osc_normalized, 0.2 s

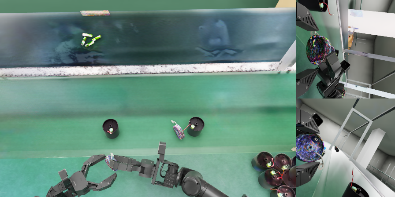R 354 168 140, 23 97 5, 48 -7 -88, 73. L 341 169 129, 52 -85 -8, -83 -53 17, 93. Camera 59 23 1210, 48 -1 -88, -3 -100 0

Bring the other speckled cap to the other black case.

[0.000, 0.000, 0.000, 0.000, 0.000, 0.000, -0.11, 0.007, -0.006, 0.003, 0.000, 0.000, 0.000, -0.60]
